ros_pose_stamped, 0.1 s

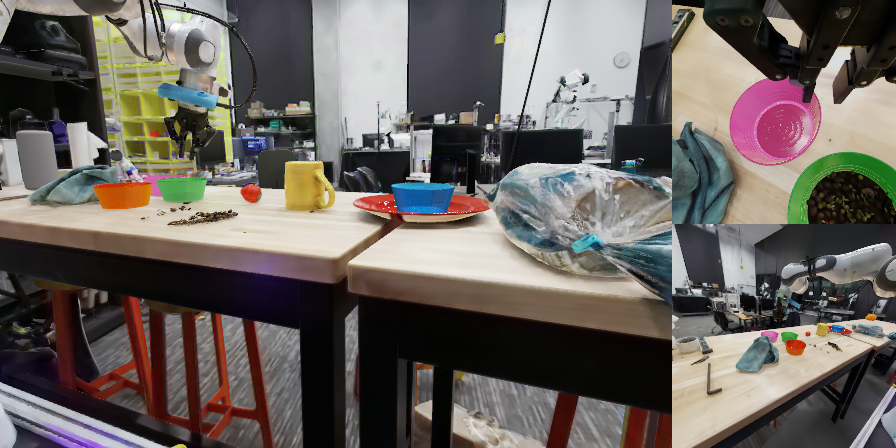R 677 233 109, -3 27 -96, 41 -88 -25, 25. Camera -183 -552 144, 91 37 -21, 38 -93 -1
pose: {position: {x: 0.6767, y: 0.2332, z: 0.1090}, orientation: {x: -0.969, y: -0.209, z: -0.015, w: 0.134}}
gripper: {position: 0.0251}

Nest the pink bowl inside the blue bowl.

pose: {position: {x: 0.6874, y: 0.2255, z: 0.1116}, orientation: {x: -0.971, y: -0.203, z: -0.008, w: 0.128}}
gripper: {position: 0.0250}
